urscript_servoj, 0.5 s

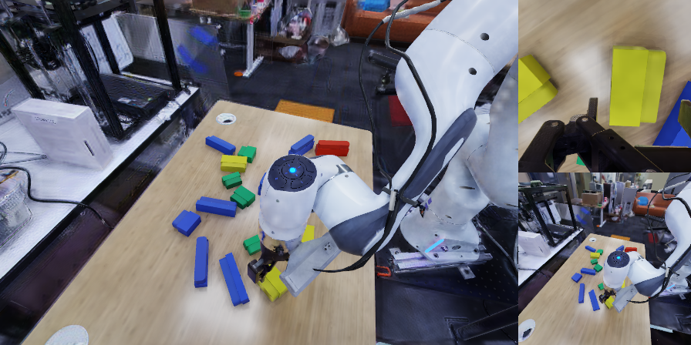R joints -2 12 29 -133 -11 144 74, 461 238 81, 0 0 -100, 63 77 0, 76. Camera 478 506 686, 8 -69 -72, -99 -16 5
servoj([-0.0312, 0.2112, 0.5008, -2.3221, -0.1927, 2.5099, 1.2930])
rq_move(33)

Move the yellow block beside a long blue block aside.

servoj([0.0169, 0.3354, 0.4408, -2.3098, -0.2925, 2.6044, 1.3730])
rq_move(32)
